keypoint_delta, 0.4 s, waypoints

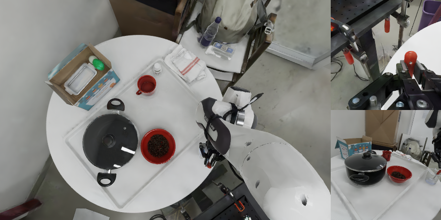R 182 839 -69, -20 61 -76, -97 0 25, 17. Camera 981, 0 98 18, 100 0 0

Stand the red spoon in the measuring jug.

R501500501484500505516500496
